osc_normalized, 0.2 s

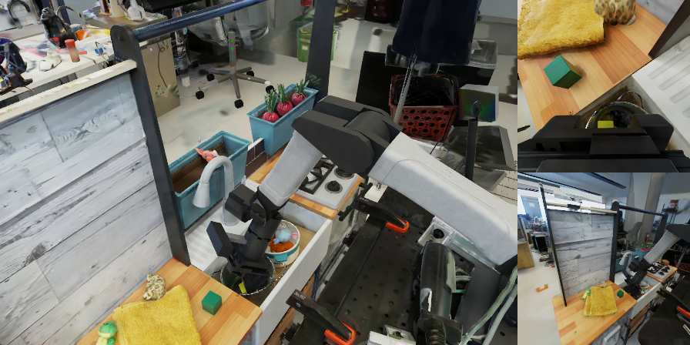R 442 58 64, 14 53 -84, 84 -51 -18, 26. Camera 132 436 777, 47 -63 -61, -80 -60 0

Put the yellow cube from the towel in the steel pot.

[0.009, 0.004, -0.048, 0.002, 0.005, -0.003, 1.00]
